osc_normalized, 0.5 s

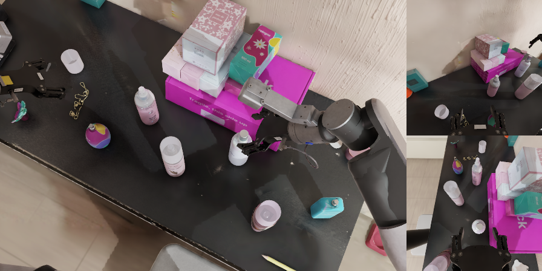R 452 87 222, -1 59 -81, 100 1 0, 70. L 367 535 229, 70 -39 -60, -48 -88 0, 70. Camera 120 31 1030, 32 17 -93, 46 -89 0

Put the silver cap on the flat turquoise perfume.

[0.016, -0.018, 0.002, -0.016, -0.007, 0.003, -1.00, 0.000, 0.000, 0.000, 0.000, 0.000, 0.000, -1.00]
